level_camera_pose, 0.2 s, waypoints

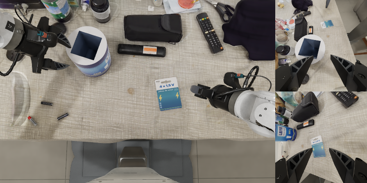R 222 744 124, -44 82 37, 86 50 -10, 51. L -196 638 214, 49 87 0, -9 5 -100, 63. Camera 849, 2 99 16, 100 -2 0
R555686281456582537586550490051 L451659303549587500491505400063

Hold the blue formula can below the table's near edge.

R553688280454583532584553484050 L453659305544590493478503402061
